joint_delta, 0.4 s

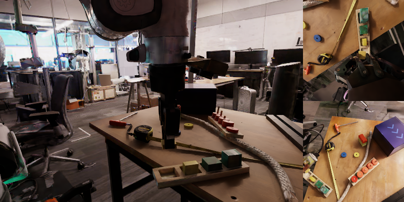R joints -28 -25 26 -166 21 144 -165, 343 -31 82, 2 0 -100, -59 -80 -1, 26. Camera 64 -311 258, 63 75 -22, 76 -65 -3

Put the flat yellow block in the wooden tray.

R648541294473359548495474
